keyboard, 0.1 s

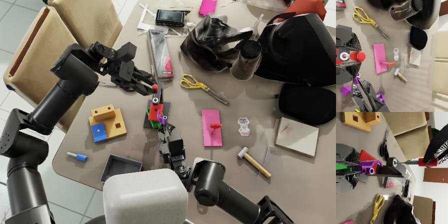R 3 1021 416, -21 42 88, 97 0 23, 10. L -36 896 508, 75 65 -10, -14 0 -99, 19. Camera 1164, 1 91 42, 100 -1 0

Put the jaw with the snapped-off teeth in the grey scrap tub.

R> x10 L> x19
